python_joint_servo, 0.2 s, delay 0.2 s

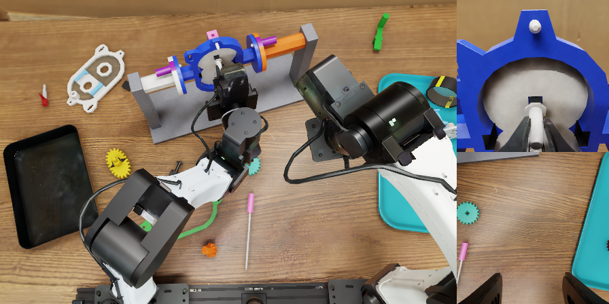R joints 33 87 103 -93 14 24, 265 -127 299, 34 -9 -94, 13 -98 14, 44. L joints -39 108 51 55 -54 0, 445 64 220, 97 25 -2, 25 -97 -3, 10. Camera 30 42 908, 33 2 -94, -2 -100 -2
right.servo_j([0.582, 1.524, 1.792, -1.621, 0.245, 0.417])
right.gripper.move(0.044)
left.servo_j([-0.673, 1.884, 0.896, 0.956, -0.939, -0.001])
left.gripper.move(0.010)

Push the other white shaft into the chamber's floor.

left.servo_j([-0.639, 1.904, 0.938, 0.938, -0.923, 0.002])
left.gripper.move(0.000)
